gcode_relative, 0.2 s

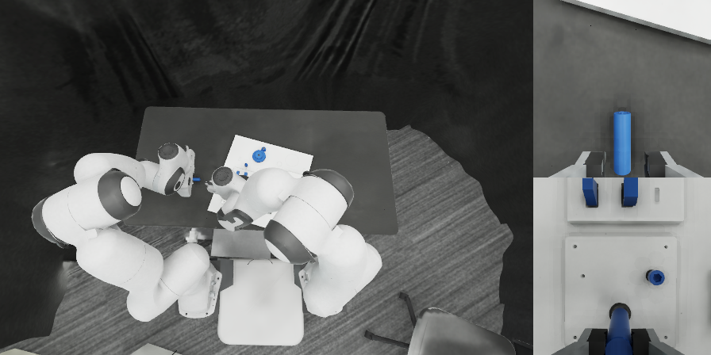R 316 107 67, 0 0 -100, -31 -95 0, 16. L 413 300 43, -1 0 -100, -100 2 1, 26. Camera 39 -43 1177, 31 1 -95, -2 -100 -1

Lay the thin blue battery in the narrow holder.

T1 G91 G1 X0.6 Y0.1 Z-5.2 A0.0 B0.0 C0.0 S0.0
T2 G91 G1 X0.4 Y-1.1 Z-15.4 A0.0 B0.0 C0.0 S26.4
